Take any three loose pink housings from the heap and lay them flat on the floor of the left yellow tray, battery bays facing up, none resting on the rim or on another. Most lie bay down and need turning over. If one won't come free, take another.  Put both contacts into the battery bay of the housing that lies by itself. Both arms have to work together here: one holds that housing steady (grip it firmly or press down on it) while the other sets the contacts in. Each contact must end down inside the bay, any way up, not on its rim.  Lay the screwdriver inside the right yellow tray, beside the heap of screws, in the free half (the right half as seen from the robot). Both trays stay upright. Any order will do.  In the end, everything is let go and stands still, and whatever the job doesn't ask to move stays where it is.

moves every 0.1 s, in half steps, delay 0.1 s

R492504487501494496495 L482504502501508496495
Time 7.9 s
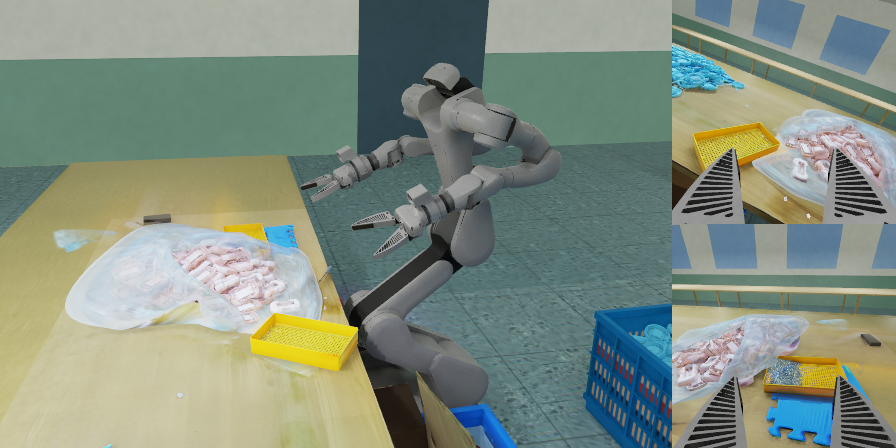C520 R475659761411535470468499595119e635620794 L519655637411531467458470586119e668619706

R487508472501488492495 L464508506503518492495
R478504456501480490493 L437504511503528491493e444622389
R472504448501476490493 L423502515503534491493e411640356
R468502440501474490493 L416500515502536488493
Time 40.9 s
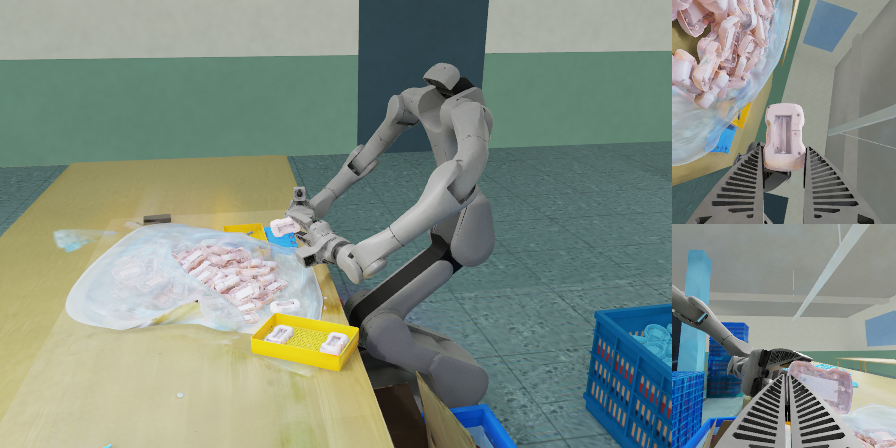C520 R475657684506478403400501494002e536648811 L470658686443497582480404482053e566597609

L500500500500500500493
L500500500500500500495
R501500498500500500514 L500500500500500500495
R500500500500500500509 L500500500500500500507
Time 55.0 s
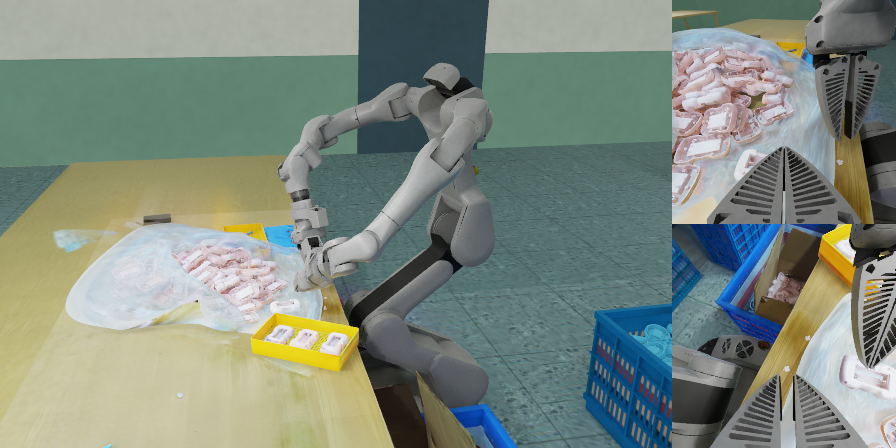C520 R492698666524591467418501442015e495617773 L473695648464559573590502543000e555585613

R516530480
R514536479500504500500
R510536484
R507534492
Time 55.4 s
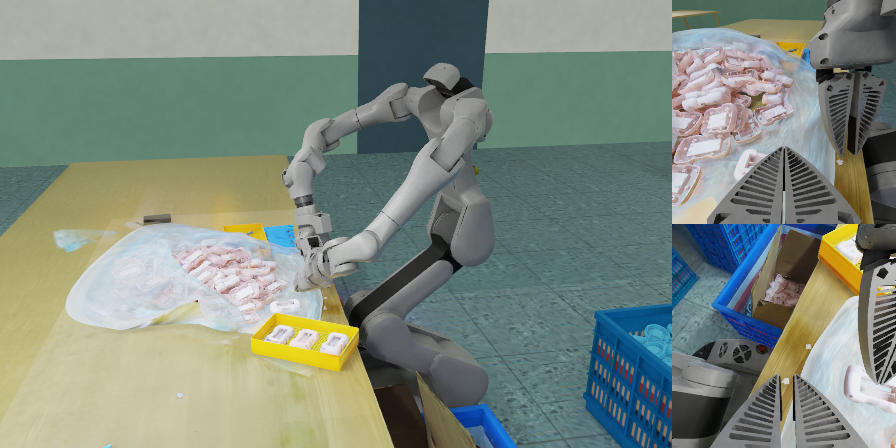C520 R495703662524591465417501444015e496619771 L473695648464559573590502543000e555585613

R504528495
R503522497
R499518497
R497516501
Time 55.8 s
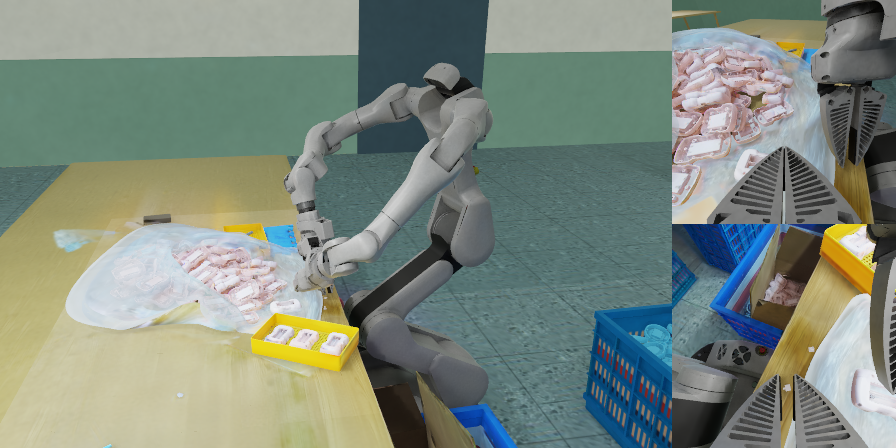C520 R496706661524591465417501444015e498621770 L473695648464559573590502543000e555585613

R497514501
R497512501
R497510501
R497508503
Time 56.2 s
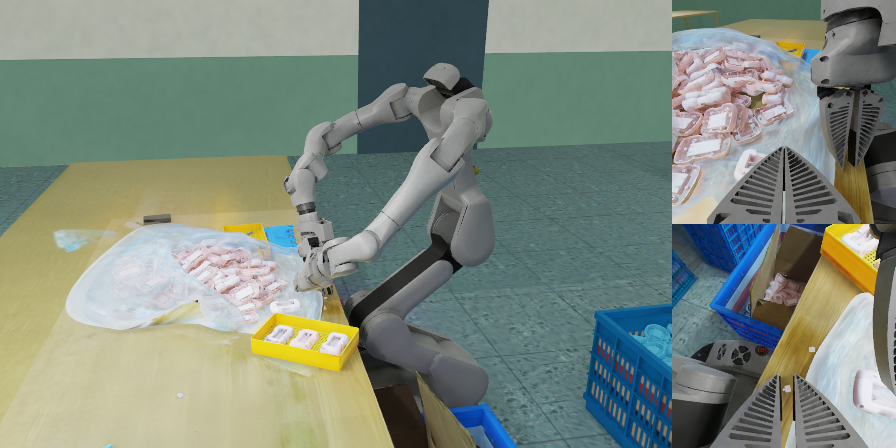C520 R496706661524591465417501444015e498621769 L473695648464559573590502543000e555585613

R497508503
R497506501
R497504501
hold
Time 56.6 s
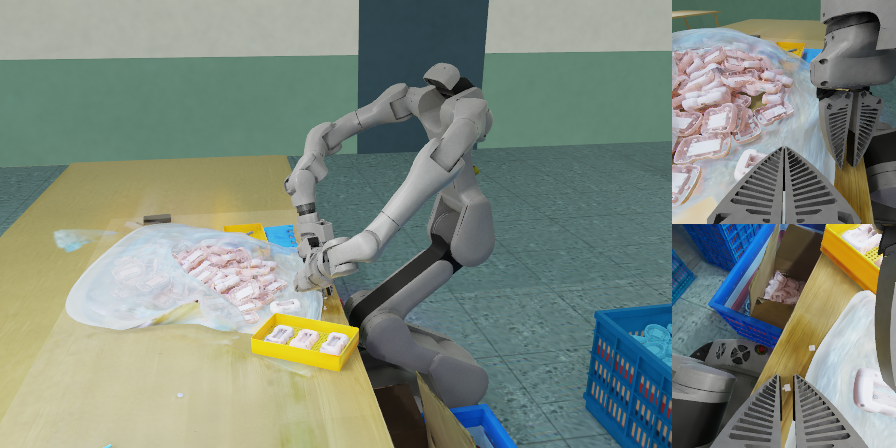C520 R496707661524591466417501444015e498622769 L473695648464559573590502543000e555585613

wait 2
R500502500
R500504500
R500504500
hold
R501502498
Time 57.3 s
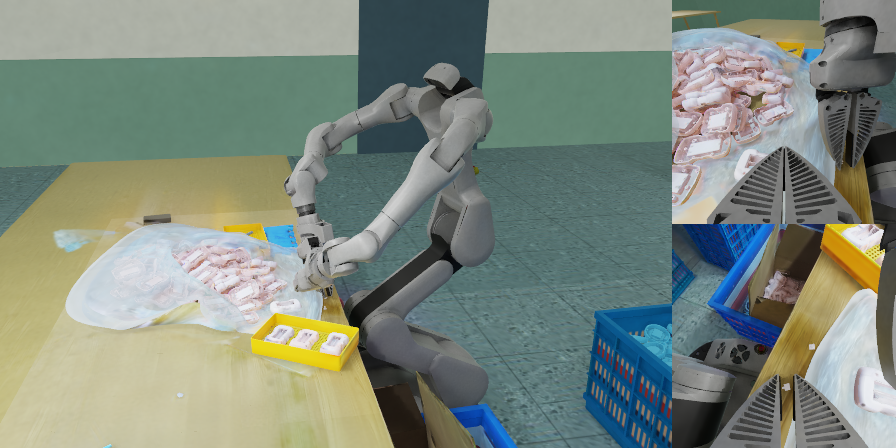C520 R496708661524591466417500444015e498622769 L473695648464559573590502543000e555585613

hold
R500502500
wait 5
R500502500500500500495
R500502500500500500495
R500502500500500500495
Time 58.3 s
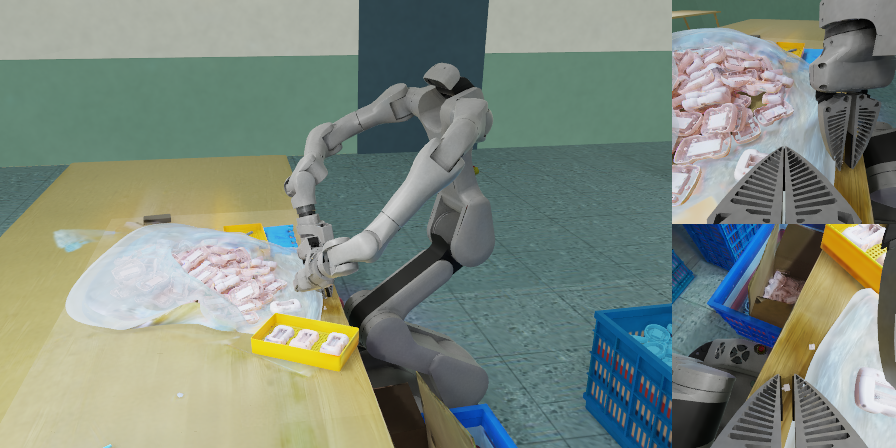C520 R496708661524591466417500444012e498622769 L473695648464559573590502543000e555585613

R500500500500500500495
R500500500500500500495
hold
R500496500
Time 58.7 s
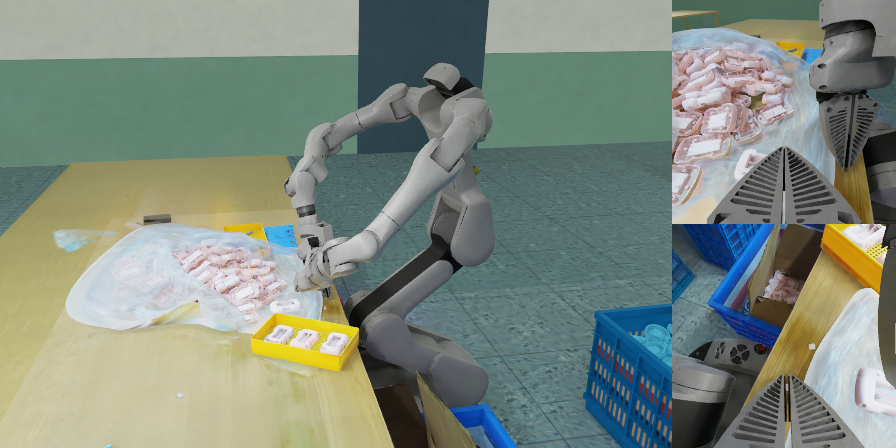C520 R496709661524591466417500444004e498622769 L473695648464559573590502543000e555585613

R500490500
R500480500
R500470500
R501464498
R503462497
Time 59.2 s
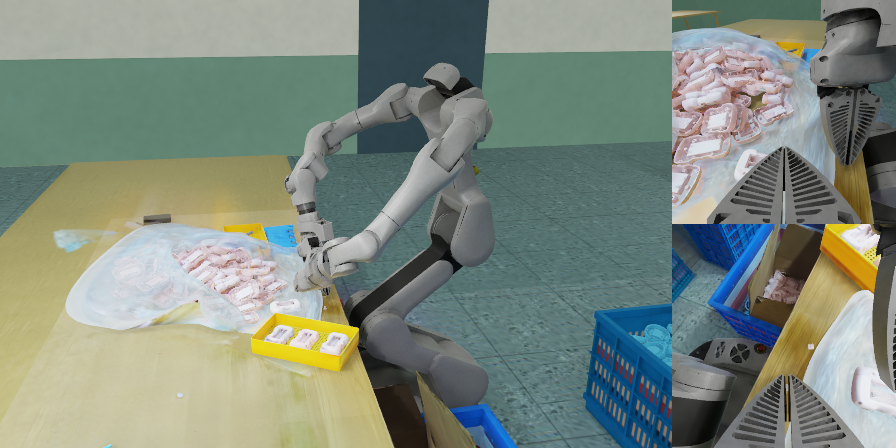C520 R496706661523591466417500444004e498621770 L473695648464559573590502543000e555585613

R503472499
R503484499
R503490499
R503492499
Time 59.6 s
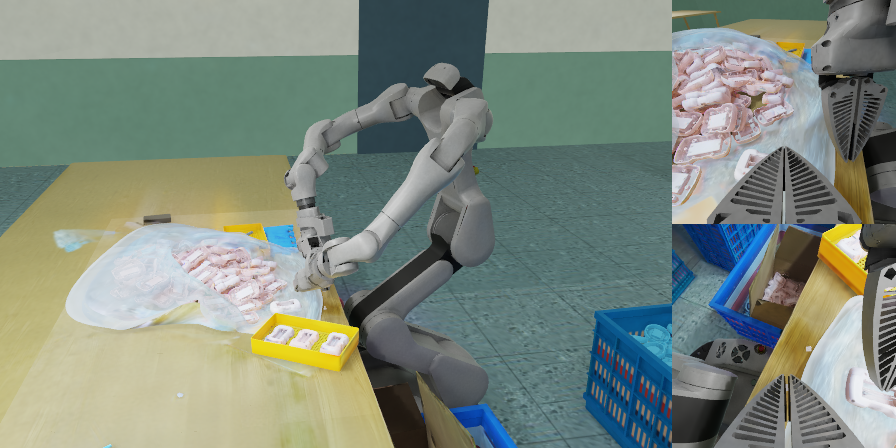C520 R495703661523591466417500444004e497619770 L473695648464559573590502543000e555585613

R503492499
R504492499
R503494499
R503496499
hold
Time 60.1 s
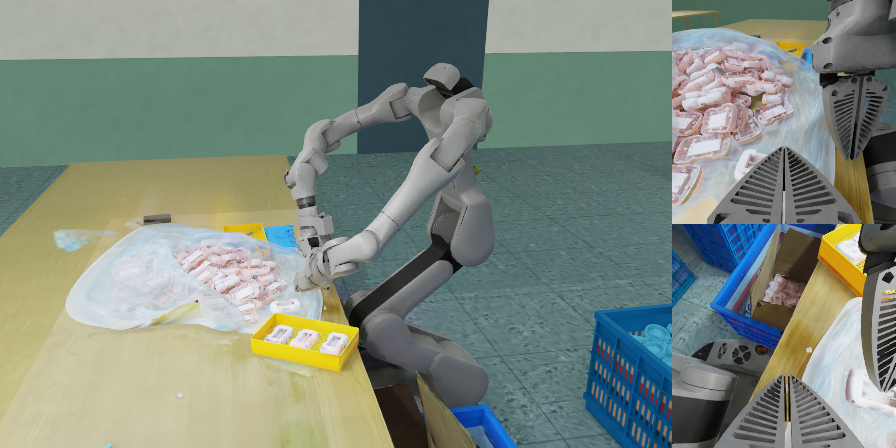C520 R496702661523591466417500444004e497619770 L473695648464559573590502543000e555585613

hold
hold
R482492498500508500500 L500500500500500500509
R465484498500516500500
R439486497498524499500 L497508501
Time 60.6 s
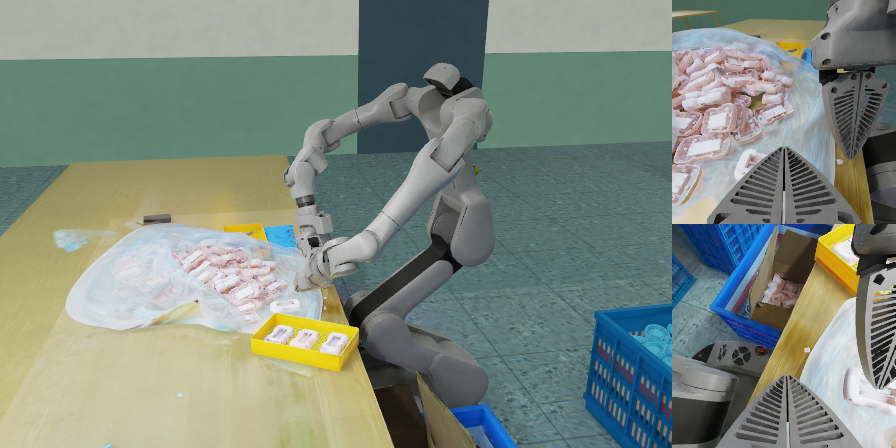C520 R493700661522591465415501448000e496619770 L473695648464559573590502543000e555586613

R424494498498528499500 L496516505
R417500500498532499500 L499526510
R500500500500500500500 L500500500
R500500500500500500500 L500500500
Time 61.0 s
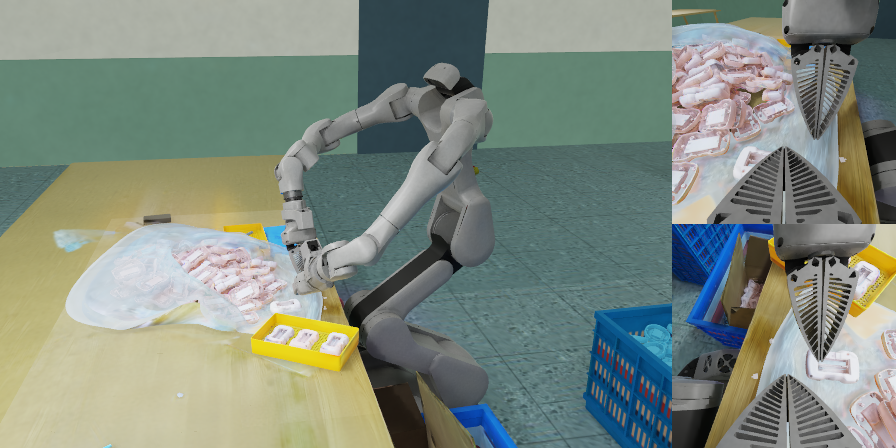C520 R482698660517590460408500461000e496619769 L473698648464559572590502543000e554588614

R488498498
R479500499499506502500
R495506502
R495506502
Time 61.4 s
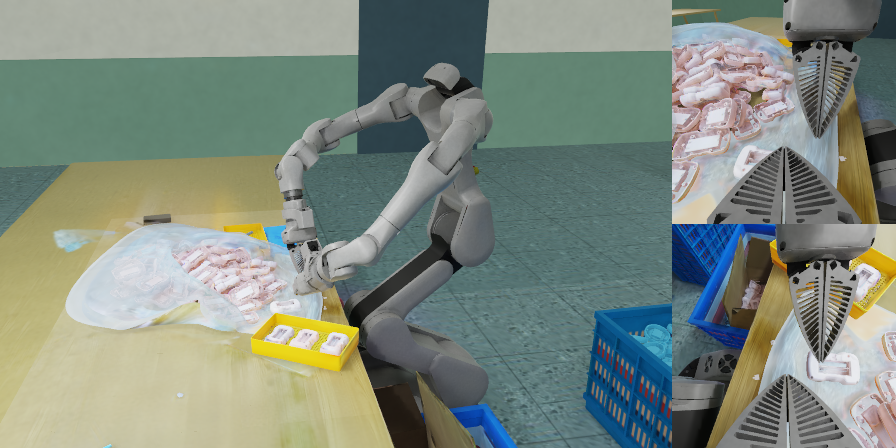C520 R482697659517590460408500461000e496618769 L473698648464559572590502543000e554588614

R497506503
R497506503
R497504501
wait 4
R521504514502494501517
R541506527502486501517
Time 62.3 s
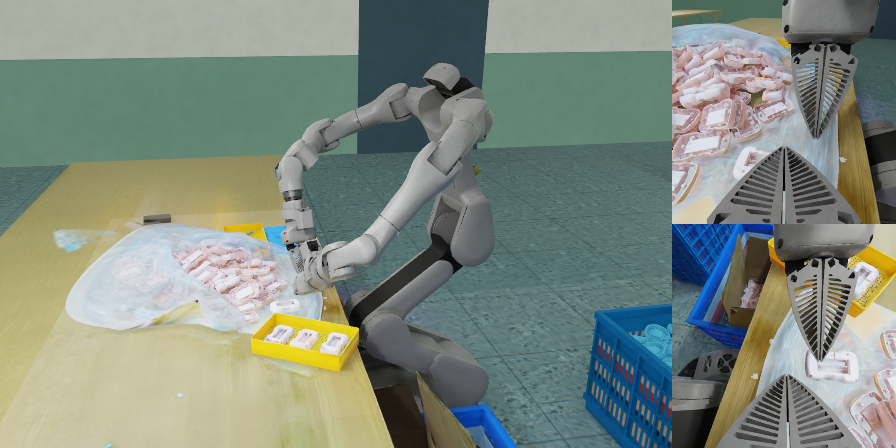C520 R483697660517590460408500460006e496619771 L473698648464559573590502543000e554588614

R552506538504482501511
R556506539504480501500
R534502525502488501500
R507496509
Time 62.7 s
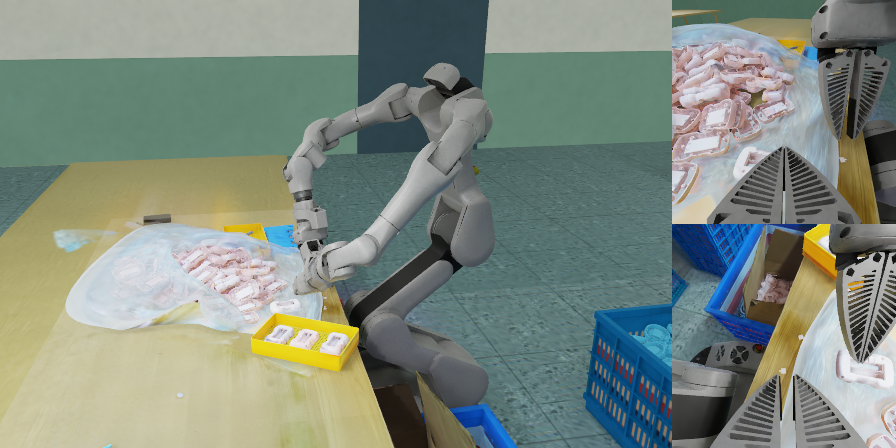C520 R492699666521591464413501451016e496619775 L473698648464559573590502543000e554588614

R497496501
hold
hold
hold
hold
